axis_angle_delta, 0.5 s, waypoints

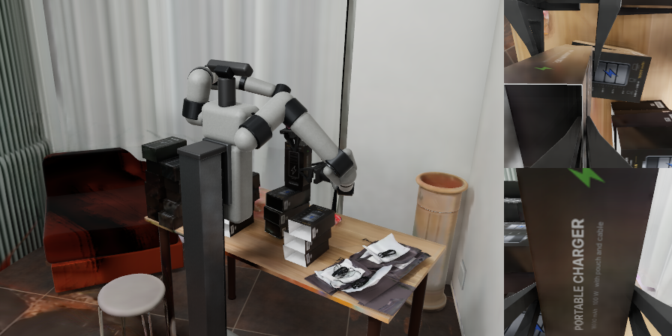R 428 -34 284, 1 100 1, 100 -1 1, 68. L 399 3 374, 7 -12 -99, -100 0 -7, 3. Camera -1144 -1067 969, 72 61 -34, 65 -76 0

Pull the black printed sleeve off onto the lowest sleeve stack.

right position: 0.0 0.0 -0.4; rotation: -0.66 0.74 -0.11 0.5; gripper: 6.7
left rotation: 0.91 0.39 -0.16 0.5; gripper: 0.0
